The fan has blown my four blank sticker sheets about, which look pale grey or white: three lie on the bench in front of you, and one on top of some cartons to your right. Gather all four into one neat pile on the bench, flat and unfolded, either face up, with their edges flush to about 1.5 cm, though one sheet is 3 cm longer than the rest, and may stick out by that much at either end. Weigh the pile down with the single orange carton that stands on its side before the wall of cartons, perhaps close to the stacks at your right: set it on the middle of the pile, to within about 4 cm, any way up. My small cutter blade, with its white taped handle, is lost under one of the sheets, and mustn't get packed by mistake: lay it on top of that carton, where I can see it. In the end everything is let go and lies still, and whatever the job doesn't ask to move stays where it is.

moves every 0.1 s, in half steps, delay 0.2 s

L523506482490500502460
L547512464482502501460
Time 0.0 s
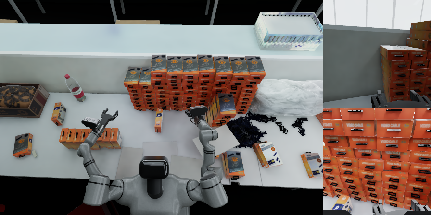C558 R542776414488559580599501514066e554761308 L409776415529528592596497471066e412765293

L543512466484502503472
L537518465482500503492e489500473
L548520459478502504500e481498473
L547522454477502506500
L543522456475500506500
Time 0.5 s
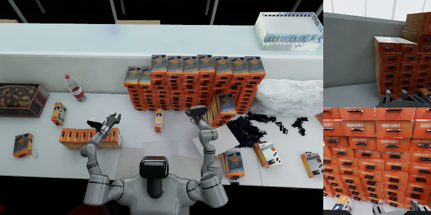C558 R542776414488559580599501514066e554761308 L420779407530541586595492471027e413765290

L554524456474502504500e486496500
L554522458476504504500e478494504
L543526456477502508500
L546526458477502506500
L558524458476504502500e486492527
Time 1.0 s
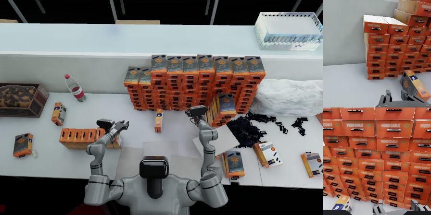C558 R542776414488559580599501514066e554761308 L433785396529560575595489472027e410765290

L554524458476502504500e477488532
L546526460477502508500
L546526460477502506500
L554526458476502504500e499488545
L556526458476502502500e496484547
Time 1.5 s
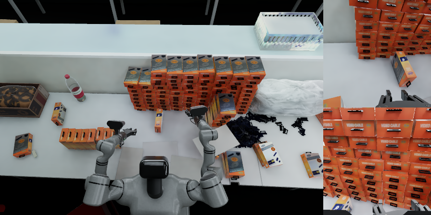C558 R542776414488559580599501514066e554761308 L446792385527576559595486474027e410763297

L546526462477504506500
L546530462476502504500
L556530460476502502500
L556530458476502502500e512482545
L556530458476504504500e506478548
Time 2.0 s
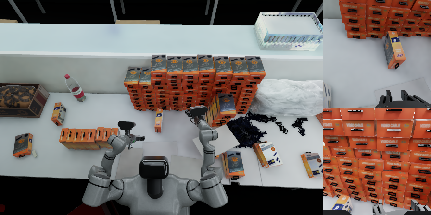C558 R542776414488559580599501514066e554761308 L459800374526588541596482477027e413761307

L544532462477504506500
L546532462476502504500
L556532458474502502500
L556534458474502502500e525478538
L556532458476502502500e519474539
